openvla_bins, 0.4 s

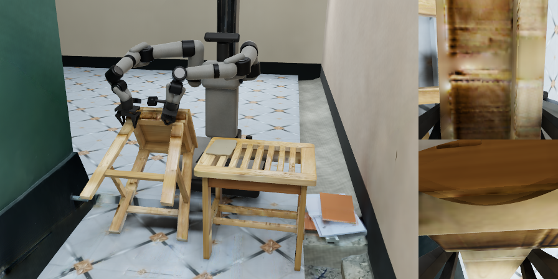R -375 -67 1939, 1 89 46, 96 13 -26, 56. L -191 -105 1942, -22 52 83, 15 -82 55, 73. Camera 510, 0 -94 -34

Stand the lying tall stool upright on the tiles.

128 131 128 133 127 128 43 128 130 128 134 129 127 90
